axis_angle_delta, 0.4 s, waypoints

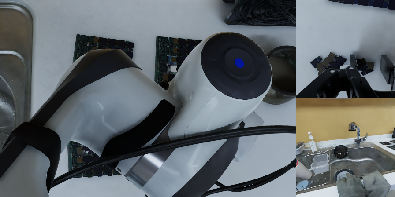R 556 -332 15, -2 1 -100, 98 18 -2, 36. Camera 453 -208 699, 23 -13 -97, -3 -99 12

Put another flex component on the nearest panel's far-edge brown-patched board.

position: -0.1 0.0 -0.3; rotation: -0.45 -0.89 0.07 1.1; gripper: 3.6
